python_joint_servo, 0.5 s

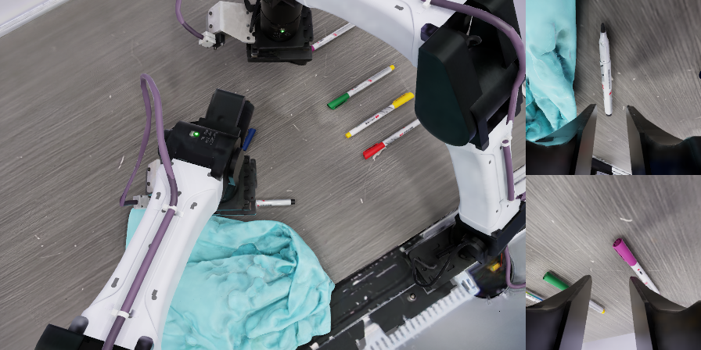R joints 13 128 107 -66 1 -48, 415 -235 62, 5 -1 -100, 87 -48 4, 38. L joints -49 124 98 -66 2 -107, 249 -34 51, -5 0 -100, 86 -51 -4, 30. Camera 146 0 759, 16 -10 -98, -53 -85 0
right.servo_j([0.226, 2.230, 1.867, -1.160, 0.023, -0.832])
right.gripper.move(0.038)
left.servo_j([-0.847, 2.171, 1.718, -1.151, 0.027, -1.876])
left.gripper.move(0.030)

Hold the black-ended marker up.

right.servo_j([0.240, 2.259, 1.931, -1.226, 0.018, -0.323])
left.gripper.move(0.031)
